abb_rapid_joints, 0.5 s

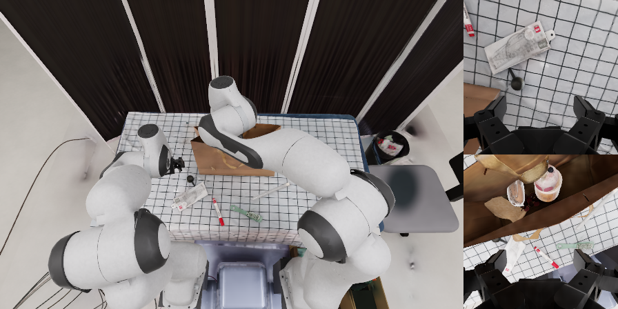R joints 72 0 -35 -112 1 110 15, 436 84 340, -4 -1 -100, -39 -92 2, 85. L joints 0 -19 14 -157 7 140 131, 381 338 193, 3 2 -100, -20 98 1, 85. Camera -95 27 1182, 50 3 -86, 4 -100 -1
T_ROB_R: MoveAbsJ [72.1,-0.1,-34.9,-112.3,1.1,110.5,14.8], vmax, fine, tool0;
T_ROB_R: g_MoveTo 84.9;
T_ROB_L: MoveAbsJ [0.1,-18.9,14.0,-156.8,7.4,139.9,130.7], vmax, fine, tool0;
T_ROB_L: g_MoveTo 84.8;

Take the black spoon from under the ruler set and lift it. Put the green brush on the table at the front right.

T_ROB_R: MoveAbsJ [71.4,-10.7,-30.1,-123.8,-5.7,114.2,36.4], vmax, fine, tool0;
T_ROB_L: MoveAbsJ [-4.8,-5.3,11.5,-154.3,1.5,150.6,128.2], vmax, fine, tool0;
